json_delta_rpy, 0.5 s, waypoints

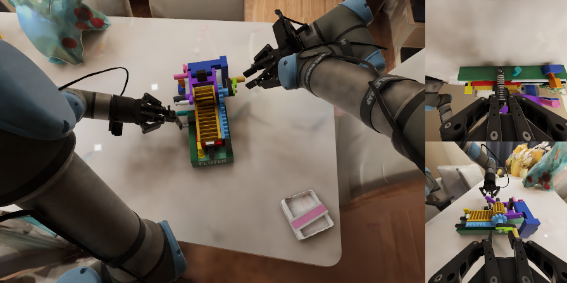R 604 38 156, -21 79 -58, 97 25 0, 40. L 493 263 92, 23 -85 -47, 97 26 1, 18. Camera 84 12 758, 45 15 -88, 16 -98 -8

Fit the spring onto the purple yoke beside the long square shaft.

{"right": {"position": {"x": 0.2, "y": 0.1, "z": 0.2}, "rotation": {"roll": -0.1, "pitch": 0.1, "yaw": 0.0}}, "left": {"position": {"x": 1.3, "y": -7.9, "z": 0.0}, "rotation": {"roll": -0.1, "pitch": 0.1, "yaw": 0.0}, "grip": 0.00}}
